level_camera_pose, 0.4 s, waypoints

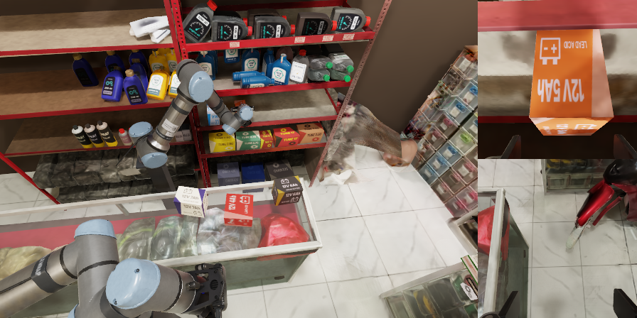R -40 729 106, 46 89 3, 9 -1 -100, 88. L 20 1114 1296, -7 57 82, -100 0 -9, 88. Camera 1141, 0 79 61, 100 0 0
R490682277546589503509499400088 L505779574493557582400500491088

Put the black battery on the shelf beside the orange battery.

L517765529531557576407500538088
